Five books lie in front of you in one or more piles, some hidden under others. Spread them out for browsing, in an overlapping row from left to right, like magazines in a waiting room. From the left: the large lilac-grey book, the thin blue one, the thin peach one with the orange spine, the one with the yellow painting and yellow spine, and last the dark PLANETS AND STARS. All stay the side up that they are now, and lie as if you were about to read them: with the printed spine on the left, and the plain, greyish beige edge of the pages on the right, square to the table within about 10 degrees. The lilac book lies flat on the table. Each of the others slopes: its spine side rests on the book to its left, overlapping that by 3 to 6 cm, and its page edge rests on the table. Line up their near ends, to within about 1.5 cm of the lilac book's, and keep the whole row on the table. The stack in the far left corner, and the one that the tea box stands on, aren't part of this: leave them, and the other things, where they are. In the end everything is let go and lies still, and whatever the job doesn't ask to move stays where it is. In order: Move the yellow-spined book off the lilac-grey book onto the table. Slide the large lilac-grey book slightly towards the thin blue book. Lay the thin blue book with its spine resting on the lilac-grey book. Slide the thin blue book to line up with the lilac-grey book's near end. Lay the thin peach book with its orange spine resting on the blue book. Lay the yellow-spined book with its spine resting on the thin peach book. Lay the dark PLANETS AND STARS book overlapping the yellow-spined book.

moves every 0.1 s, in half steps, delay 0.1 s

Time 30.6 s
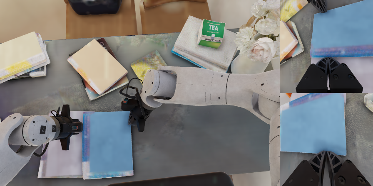C569 R491718301457586471489526596000e582624295 L447711297534591523502523403000e393622214

R521498506 L479486508
R518500500 L484492500
R506500499 L494500497
hold
hold
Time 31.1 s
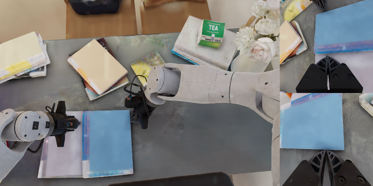C569 R493718302457586472489526596000e584622295 L444709299534591523502524403000e392621215

hold
R500488498 L502498498
R500476498 L500496500
R494454521508496503500 L501488514498494498500
R487438543516492504500 L499482526496488496500
R475448586530484505500 L496480558497476492500
R468466613542476504500 L496480578495466489500
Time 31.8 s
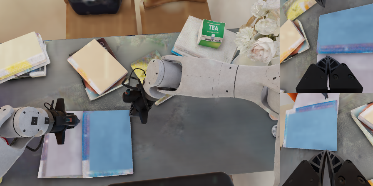C569 R491707311457588479481514597000e583617297 L443706303535591523512520403000e394624218

R465480627546474505500 L499480588495464489500
R463486627544474505500 L501480591493466489500
R466490629544474505500 L500480593493466487500
R464488629546474505500 L500480595495464487500
R466490629546476505500 L501482591495464487500
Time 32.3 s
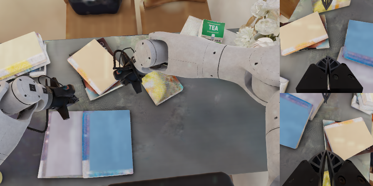C569 R481702345454588506457472586000e570611302 L441703324535590528546510412000e401636229

R465490627544476505500 L501480589493466487500
R472492612538480502500 L500482578495470489500
R476492596534482504500 L501482568497474492500e535522550
R483496563522488502500 L503488547497482494500
R494506536512494499500 L505490533498490496500
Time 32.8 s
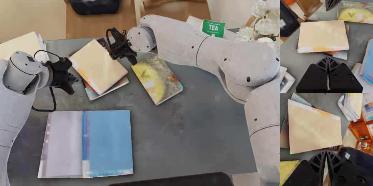C569 R474698372448581525445445563000e558611304 L441701341534588531567500426000e408641241

R495510512 L500494516
R500510500 L501496506
R501510494
R501510494
R501508494
R501508494
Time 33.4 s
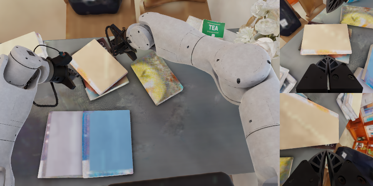C569 R473699373447581526444444560000e555612303 L441700343534588532568500427000e410642244

R500506496
R500504498
hold
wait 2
R500512500 L500512500
R498524502 L502524500
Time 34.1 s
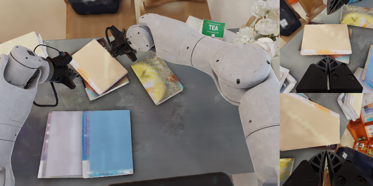C569 R473700373447581526444444561000e553614302 L441700343534588532568500427000e411643244

R494546499 L504546502
R492562499498502500500 L504566502
R494554497 L504556498
R494536501 L504538498
R490514497 L507518507
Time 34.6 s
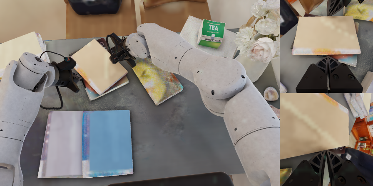C569 R472712373447581525444445562000e546620299 L442712344534588532568500427000e414645245

R485504488 L513506509
R476498479 L519494514
R469498471 L521492512
R471488473 L517482510
R465478468498494502500 L521470512
